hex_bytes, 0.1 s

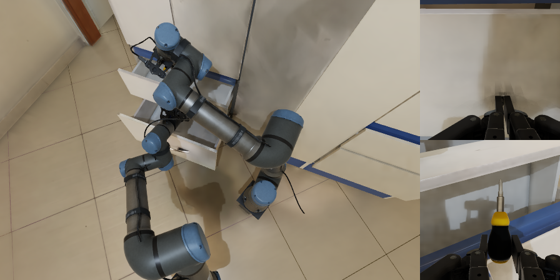R -180 691 675, -18 86 48, -79 -41 45, 28. L -131 880 573, 34 41 85, 93 0 -37, 4. Camera 1301, 0 91 41, 100 0 0

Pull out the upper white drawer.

800800800800800800FF87DF8027B6800800800FFF
